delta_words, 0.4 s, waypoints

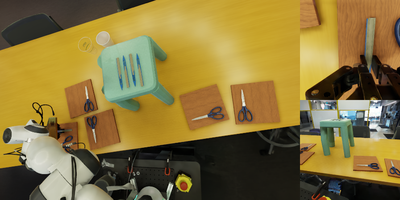R -805 940 -78, 0 100 -1, 11 -1 -99, 11. Camera 965, -22 97 12, 98 22 0

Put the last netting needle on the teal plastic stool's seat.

R right 6 up 30 away 4 tipaway 0 close 11
